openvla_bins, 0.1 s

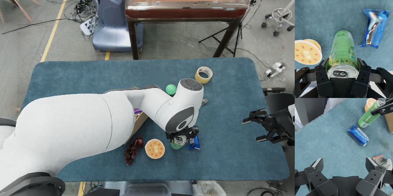R 434 138 658, -53 45 72, -65 -76 0, 85. L 145 189 707, 3 71 71, 100 -4 -1, 55. Camera 847, -2 -41 -91

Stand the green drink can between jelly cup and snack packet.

128 128 128 128 128 128 255 128 128 128 128 128 128 254
